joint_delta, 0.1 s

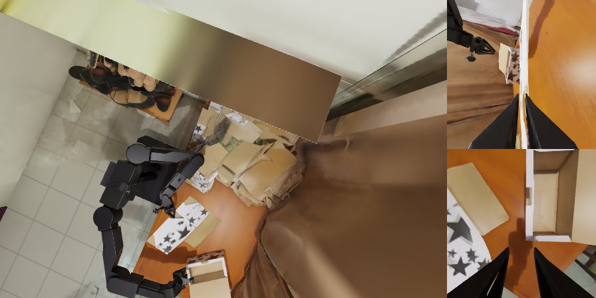R joints -95 55 99 -61 -98 29 72, 549 -403 220, 20 21 -96, 57 -82 -7, 41. L joints 65 -16 -98 121 -5 -1 -60, 327 -124 170, 61 -71 -35, -37 14 -92, 11. Camera 500 344 1629, -3 7 -100, 92 39 0

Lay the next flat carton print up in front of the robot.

R500499500498500499500501 L466492470475433520529489
